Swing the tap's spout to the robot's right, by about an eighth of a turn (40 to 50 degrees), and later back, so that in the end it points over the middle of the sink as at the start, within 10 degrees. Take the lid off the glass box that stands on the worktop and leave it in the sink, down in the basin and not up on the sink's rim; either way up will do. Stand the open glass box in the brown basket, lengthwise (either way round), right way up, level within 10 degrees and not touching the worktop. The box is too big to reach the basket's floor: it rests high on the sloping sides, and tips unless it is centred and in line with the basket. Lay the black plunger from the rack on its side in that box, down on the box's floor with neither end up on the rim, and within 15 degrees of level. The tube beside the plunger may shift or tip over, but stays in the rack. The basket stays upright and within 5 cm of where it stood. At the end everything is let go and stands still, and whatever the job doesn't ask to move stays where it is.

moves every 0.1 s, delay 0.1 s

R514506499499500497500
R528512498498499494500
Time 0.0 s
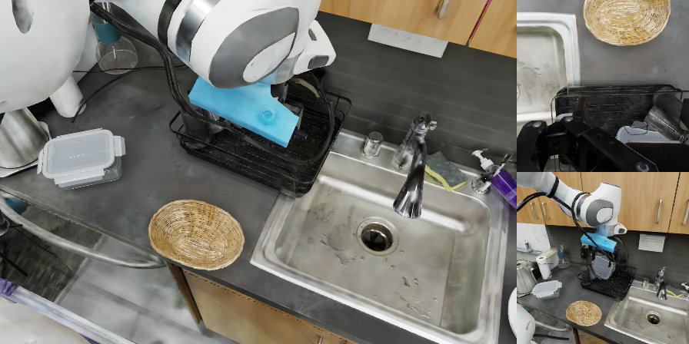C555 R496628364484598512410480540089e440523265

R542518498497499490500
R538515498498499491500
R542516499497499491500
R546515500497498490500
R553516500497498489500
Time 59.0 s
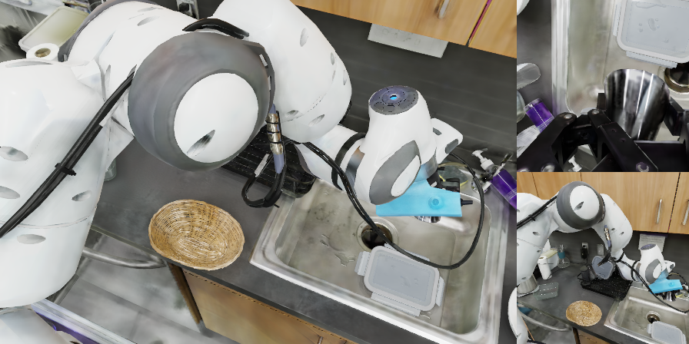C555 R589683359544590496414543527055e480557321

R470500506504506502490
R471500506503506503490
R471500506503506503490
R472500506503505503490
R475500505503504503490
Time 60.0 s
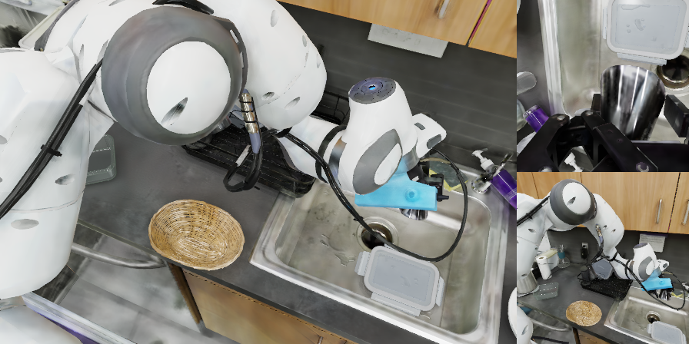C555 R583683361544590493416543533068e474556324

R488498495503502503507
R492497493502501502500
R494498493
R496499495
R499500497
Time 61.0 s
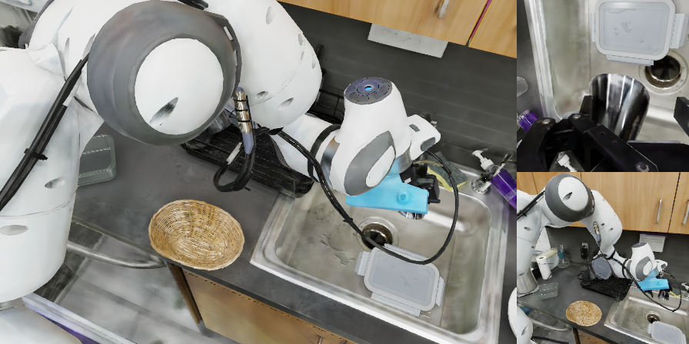C555 R579683360541591495416540536080e473554322

R504501502
R504501501
R503501501
R503501500
R503501500
R503501500
R503501500
R503500501
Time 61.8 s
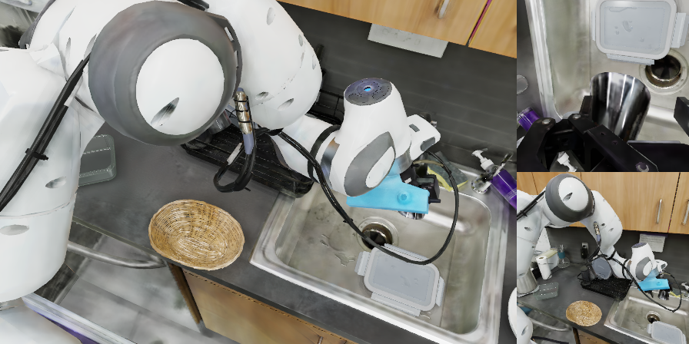C555 R579683360541591495415540535080e473554322

R503500501
R502500501
hold
hold
hold
hold
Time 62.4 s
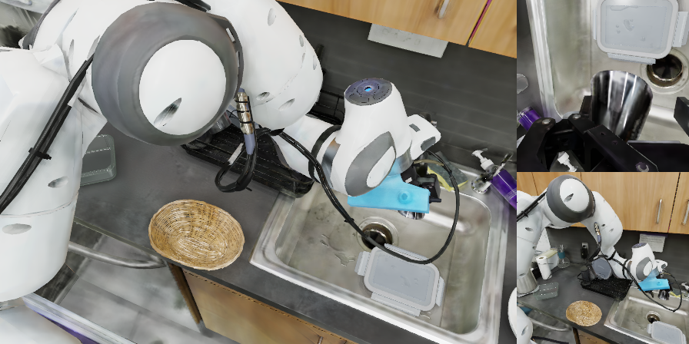C555 R580683361542591495415541535080e473554322

R492477499
R483455500500498500500
R465442503499494501500
R444438505498490504500
R444455500498492505500
R439474499498491506500
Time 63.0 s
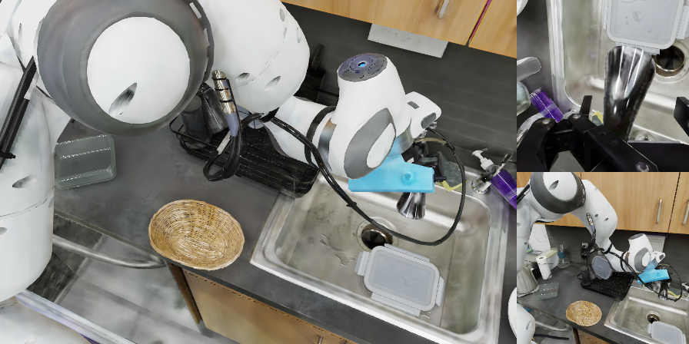C555 R577670364545589497415544529080e467547319

R439490497497489507500
R437500498495487507500
R448501498496490506500
R448500500496489505500
R447499501496488505500
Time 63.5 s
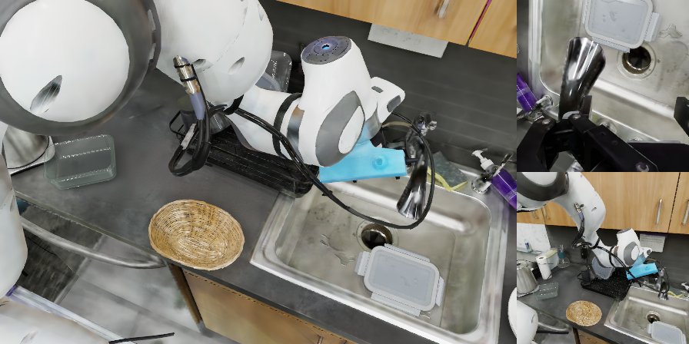C555 R560666367541591500410541516080e460539313

R442499502496486505500
R451498500497489505500
R450498500497488505500
R448498500496487505500
R443499502496486505500
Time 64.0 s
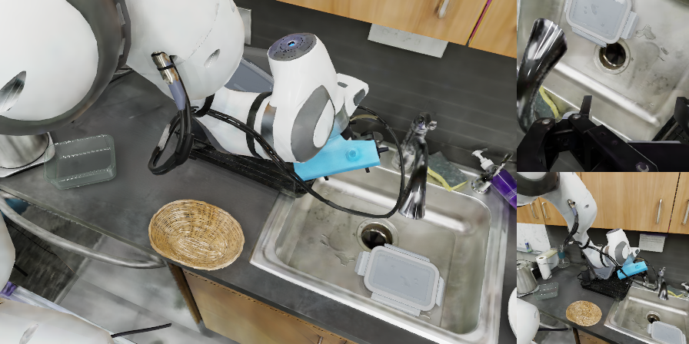C555 R545668371538592502408538499080e455536310

R451499500497489504500
R449499501497488505500
R448499501496487505500
R443500502496486505500
R451499500496489505500
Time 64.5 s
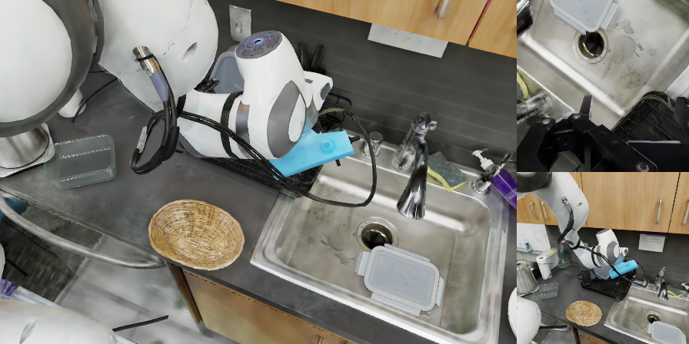C555 R532669374536593504408536485080e452533307

R450499500496488505500
R449499500495487505500
R444499501495486505500
R453498498496489504500
R452498499495488504500
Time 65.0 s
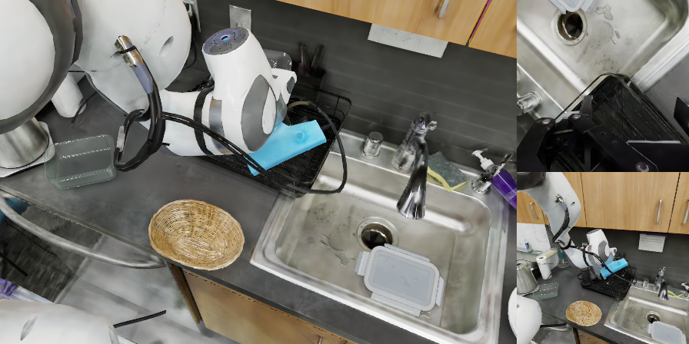C555 R516670378532595505410532470080e449532305

R451498498495487504500
R445499500495486504500
R454498498495489504500
R453498498495488504500
R452498498495487504500
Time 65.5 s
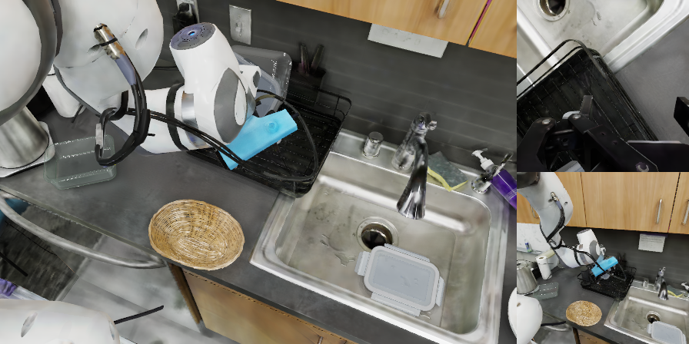C555 R502672381529596506415528456080e446530303

R447499499495486504500
R455499497495489504500
R454499497495489504500
R453499498495488504500
R448500500494486505500
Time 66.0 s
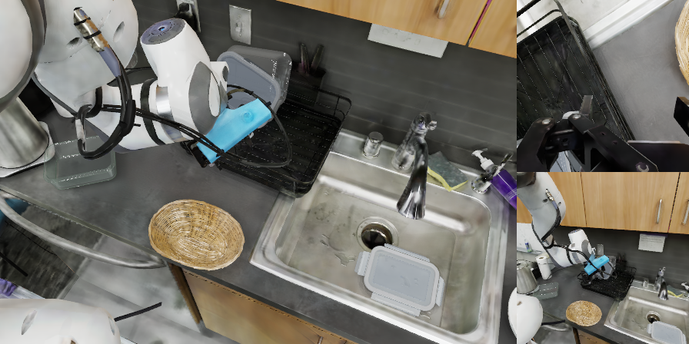C555 R486673385525597506423524441080e443530303

R456499497495489504500
R455499498495489504500
R455499499495488504500
R450500501494487504500
R459500499495489504500
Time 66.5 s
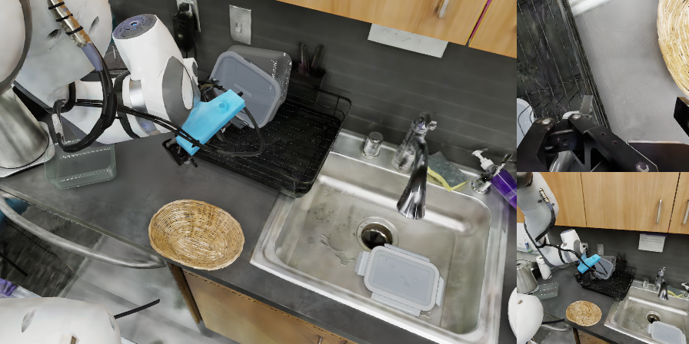C555 R471675388521598506433519428080e441530304

R459500502495489503500
R458501504494488503500
R454503507494486503500
R462503505494489503500
R461506507494489503494
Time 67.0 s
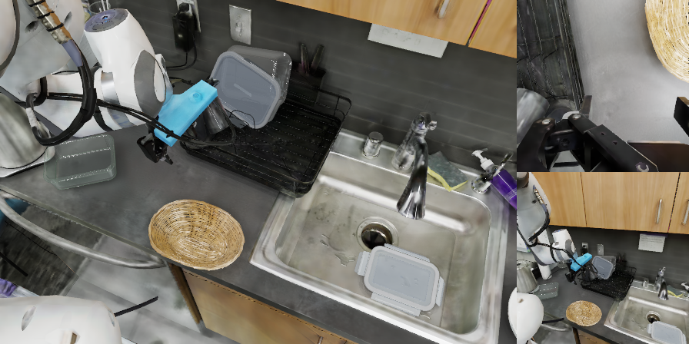C555 R457675391517598506443515419080e438530305

R461508508494488503494
R456509510493486503495
R463508507494489502500
R462508509494489502500
R460509510494488503500
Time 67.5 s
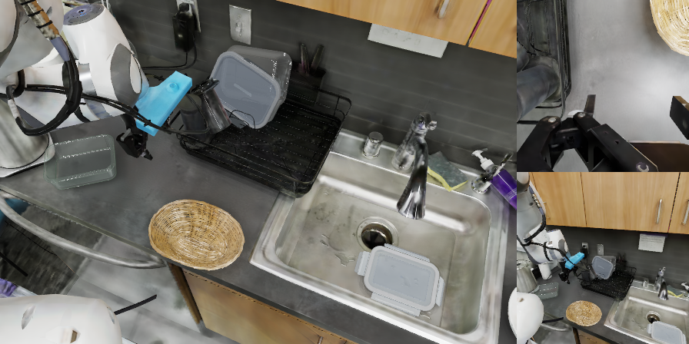C555 R442677396514599504456510411073e435533309

R456509513493486503500
R464508509494489502500
R463509511494489502492
R461510512494488503492
R456511514493486503494
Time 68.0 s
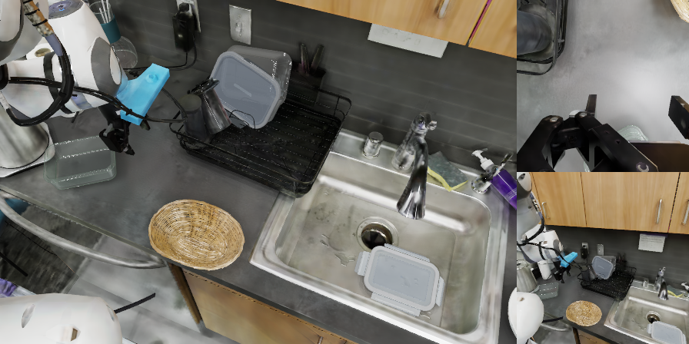C555 R431680401512599502469506405069e432536314

R464509511494489503500
R463510512494489502494
R462511514494488503494
R458512516493486503495
R465510512494489502500
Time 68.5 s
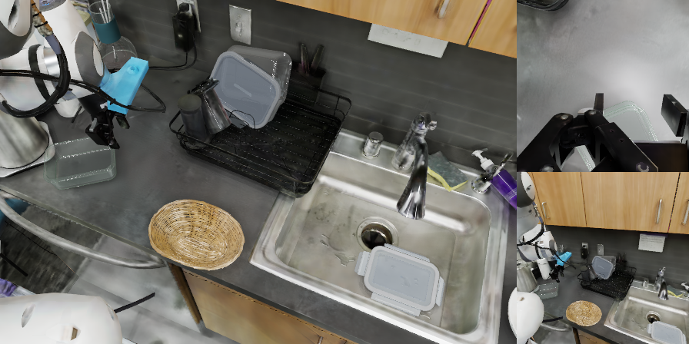C555 R418683407509600500484501401059e429540320

R463511514494489502493
R461512515494488503493
R457513518493486503494
R464511514494489503500
R463512515494489502494
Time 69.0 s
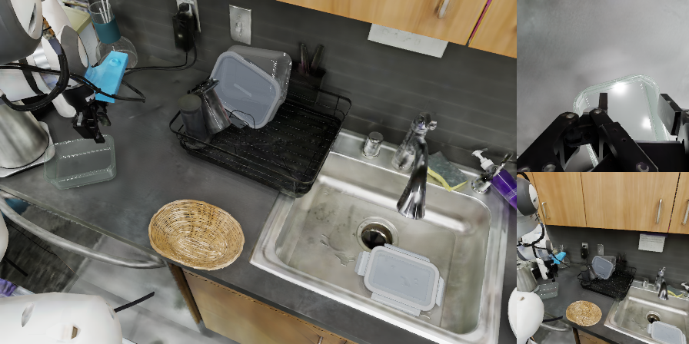C555 R405687413507600497499497400052e427547327

R461512516494488503494
R458512517493487503494
R463510514494489502500
R466510513494490502493
R470509511495491502493
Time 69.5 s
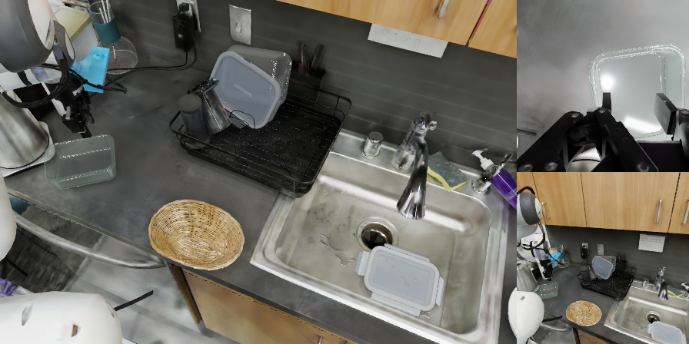C555 R392691420505600493513493401044e423555335

R473507509495492502495
R476506508496493501500
R479504505496493501500
R482503503496494501500
R484502502496495501500
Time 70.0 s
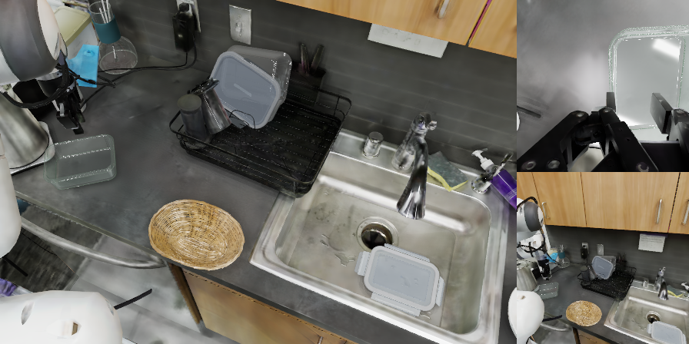C555 R386694424504600492520491403040e421561338

R485502501496495500500
R485502500496495500500
R485502500496495500500
R487501499497496500500
R490500497497497500500
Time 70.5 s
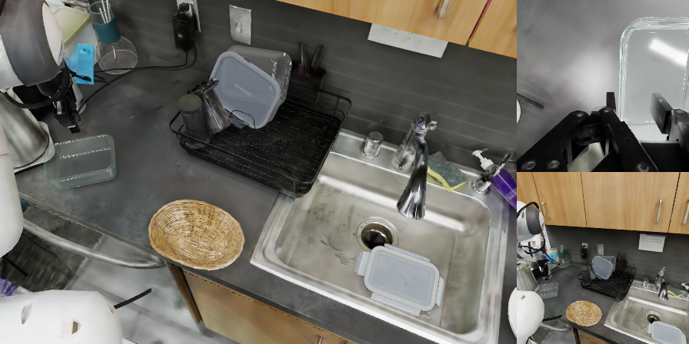C555 R382695426504599490525490404040e420564340

R492499496497498500500
R494498495497498500500
R494497494497498500500
R494497494
R494498495
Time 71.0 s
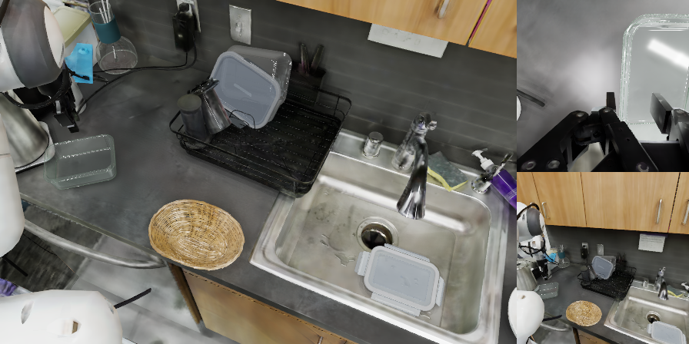C555 R381695426504599489526488404040e420566341

R496499497
R497500498
hold
hold
hold
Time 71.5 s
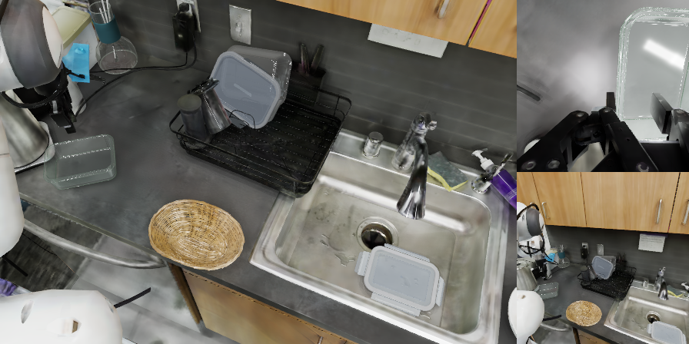C555 R380695425504599488527487405040e419566341

hold
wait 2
R501513499
R501523499
R501531499501501500500
R501526501
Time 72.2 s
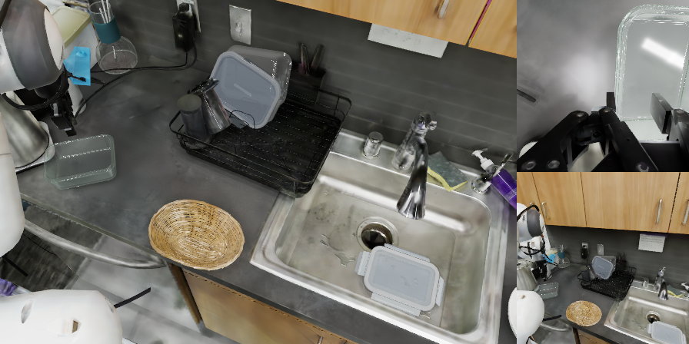C555 R380698423504599486527485405040e419567341

R500524504
R500520505503501500500
R499517506503501500500
R500515506503501499500
R500514506504501499500
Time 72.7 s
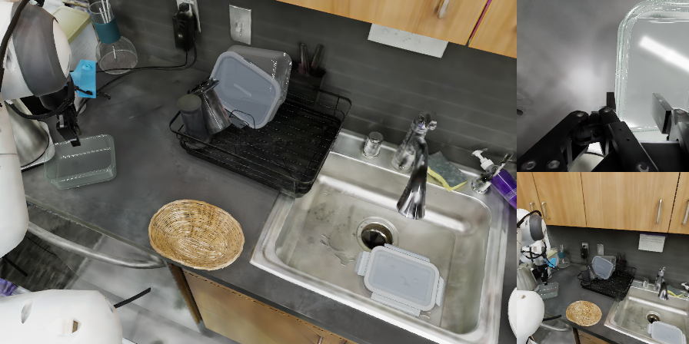C555 R380705422503599485526484405040e419571343

R500513507504501499500
R499513506504501499500
R500512506503501499500
R500511506503501499500
R500508507504501499500
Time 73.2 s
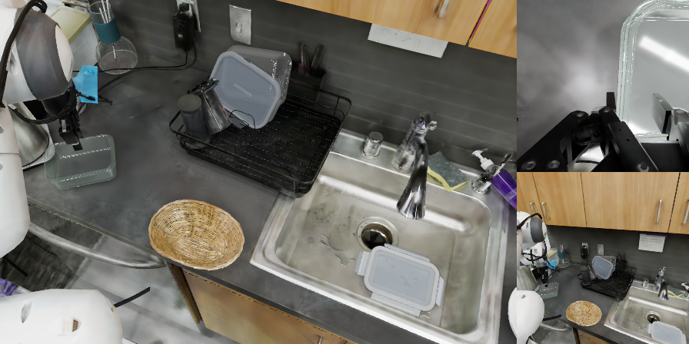C555 R380709422503599485526484405040e418574344

R500505507504501499500
R500503506504501499500
R500502506504501499500
R501502506504501499460
R501502506503501499460
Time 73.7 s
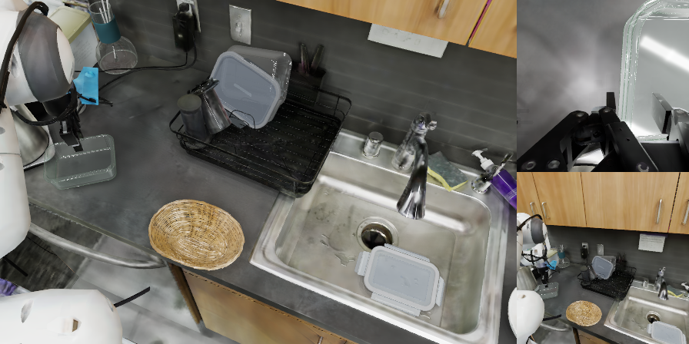C555 R380710423503599486526485405037e418575345

R501502504503501499463
R501502502502501499473
R501501500501501499482
R501501499500500499489
R501501498500500500489
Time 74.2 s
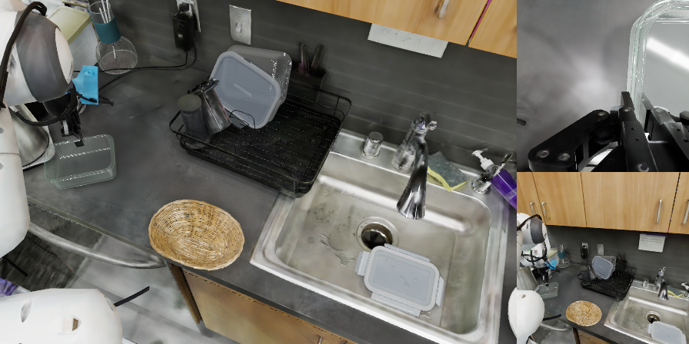C555 R380711424503599488526487404011e417575345

R501501498500500500489
R501501498
R501501498
R501501498
R501501498
R501501498
R501501498
R501501498
R501501498
R501501498
R501501498
R501501498
R501501498
R502477498
R502453498
R517439488500503500490
R531428478499506500490
R531440474498505500490
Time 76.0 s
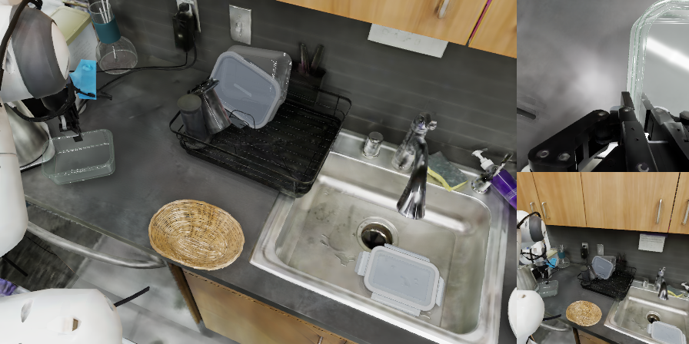C555 R381705426504599490524489404011e418571343

R536456467497506501490
R536472462497507501490
R538481459497508502490
R530485466498507502490
R531483468499508502490
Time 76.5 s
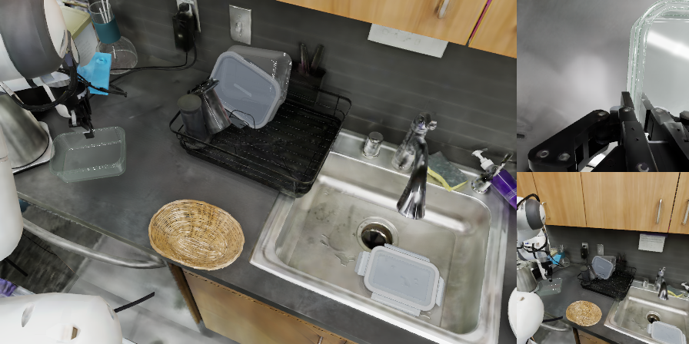C555 R396696417504599488516488402011e425557336

R532481469499508502490
R536480467499509502490
R530480472499507502490
R531480471500507502490
R532481471500508502490
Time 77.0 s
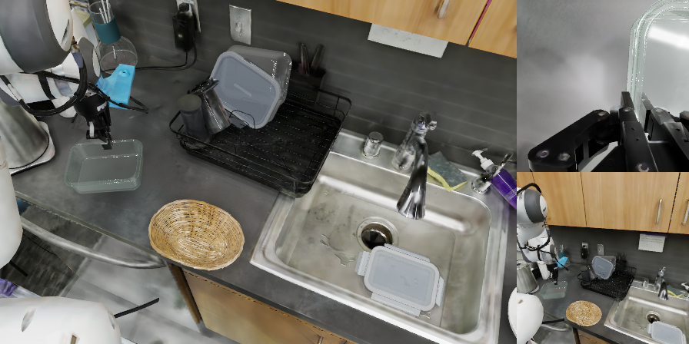C555 R409695409503599487507487401011e430551332

R535481468500508502490
R529482473500507502490
R531482473500507502490
R532482472500507502490
R535483470500507502490
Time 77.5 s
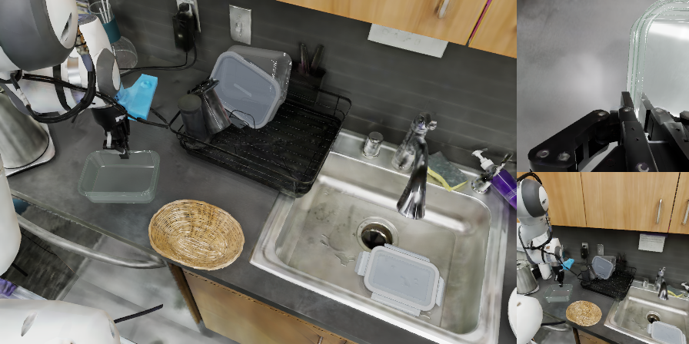C555 R422695401502599487497487401011e435546328

R529483475500506502490
R530484474500506502490
R531484474501506502490
R535485471501506503490
R529485476501504503490
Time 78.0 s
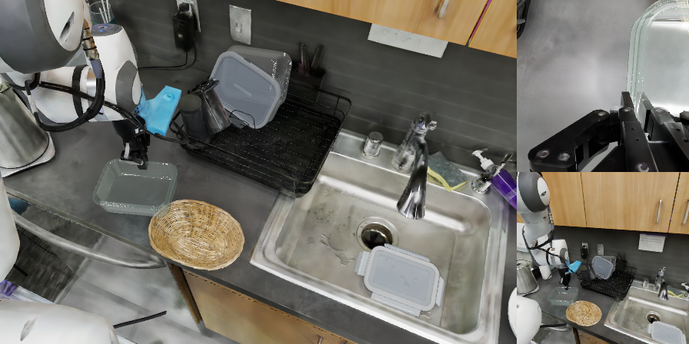C555 R435695393501599487486487402011e439542323

R531485475501504503490
R532485475501505502490
R535486472501506502490
R528486477501505502490
R530486476501505502490
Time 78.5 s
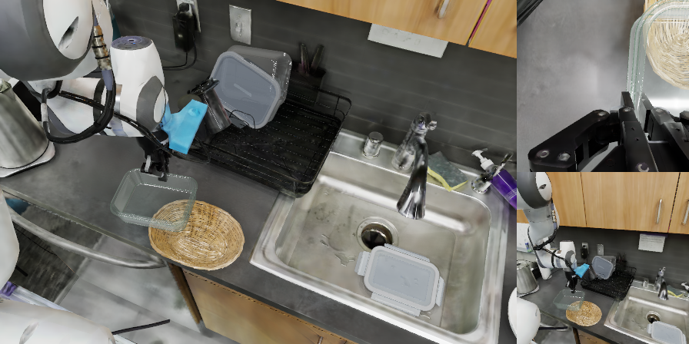C555 R447695385500599487479487403011e443540320

R531486476501505502490
R534486475501505502490
R529486478501504502490
R526487480501504502490
R521487483501503503490
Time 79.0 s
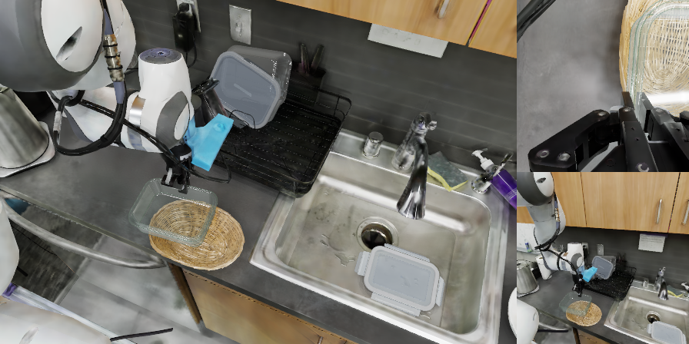C555 R460695376499599487470487406011e447538316

R518487485501503503490
R515487488501502502490
R513487490
R510487492501500502490
R508487493501500502490
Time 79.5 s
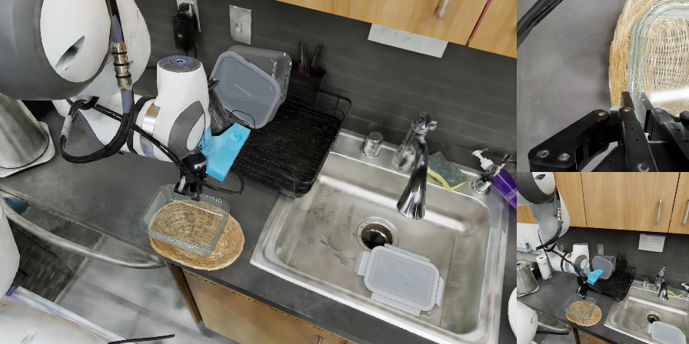C555 R466695372498599487465487407011e449537315

R508488493
R508488493502500502490
R508488493
R506488494
R503487496
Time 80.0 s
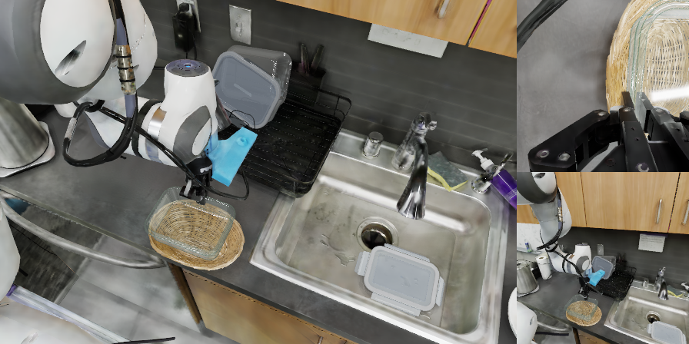C555 R470695370498599487463487408011e450537314

R501487498
R499487499
R499487499
R499487499
R499488499
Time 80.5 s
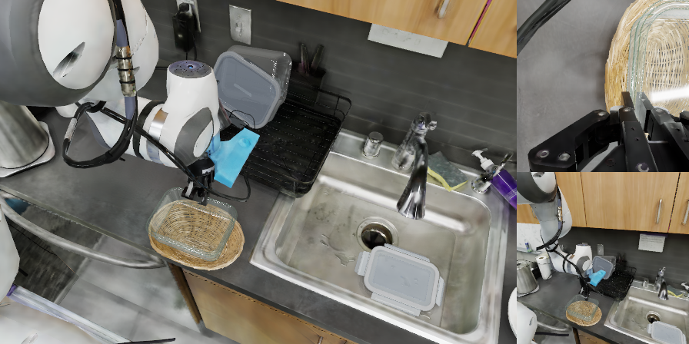C555 R470695370497599488464488408011e450536313

R499491498
R498495498
R497498498
R497501499
R498502500
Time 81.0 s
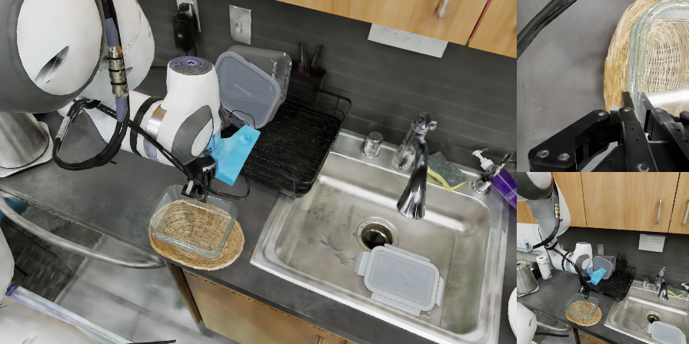C555 R470691370496599489465489407011e450534310

hold
R501502501
R501502502
R501502502
R501502502
R501502502
R501502502
R501502502
R501502502
R501502501
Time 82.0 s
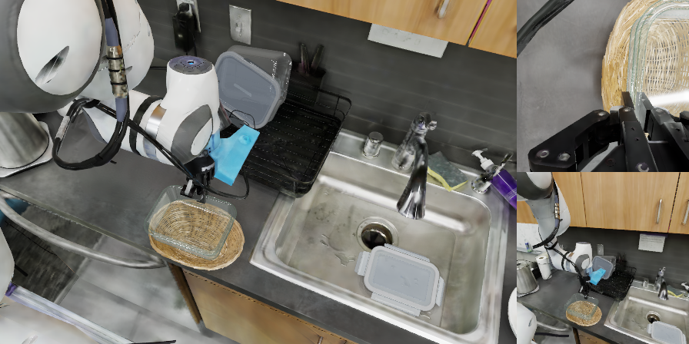C555 R470692369496599489465488407011e450534310

hold
hold
hold
hold
hold
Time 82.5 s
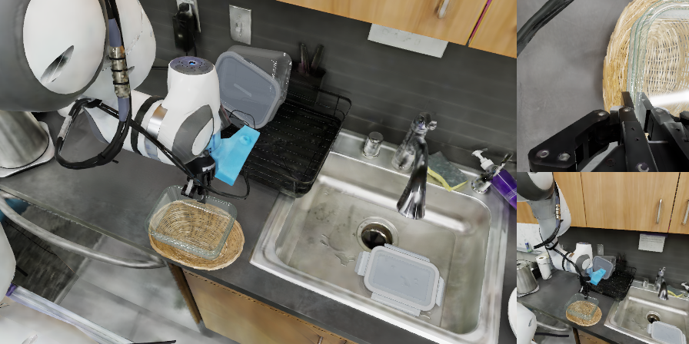C555 R470692370496599488465488407011e450535311

hold
R500507499500502500490
R500513499
R500518499
R500520500
R500519502
R501516503502502499490
R501514504502502499490
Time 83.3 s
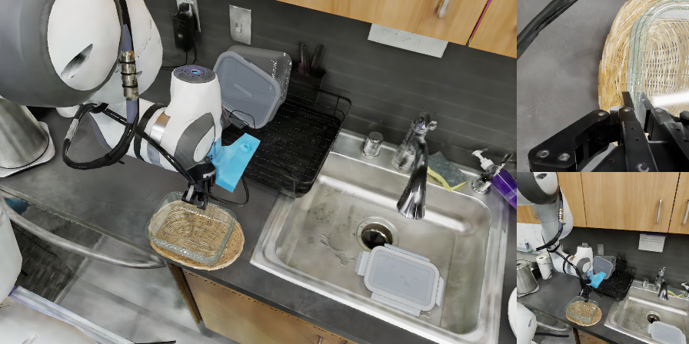C555 R470698368495599486464485408011e452538315

R501513504502502499490
R501512504502502499490
R501511503502502499490
R500508503502502499490
R500506503503502499490
